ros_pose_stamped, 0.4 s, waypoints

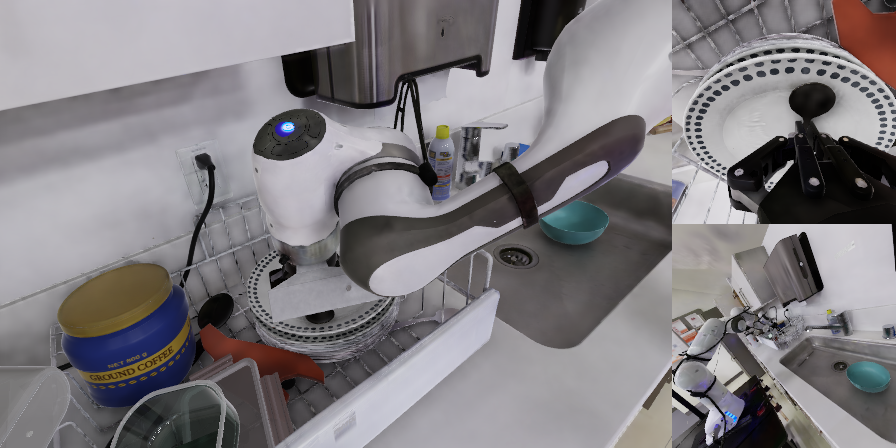R 705 399 91, 32 -17 -93, 43 90 -1, 10. Camera 294 617 519, 70 -47 -54, -60 -80 -9
pose: {position: {x: 0.7050, y: 0.3986, z: 0.0912}, orientation: {x: 0.217, y: 0.958, z: -0.047, w: 0.180}}
gripper: {position: 0.0103}

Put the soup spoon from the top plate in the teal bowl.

pose: {position: {x: 0.5913, y: 0.3784, z: 0.2057}, orientation: {x: 0.222, y: 0.949, z: -0.035, w: 0.223}}
gripper: {position: 0.0004}
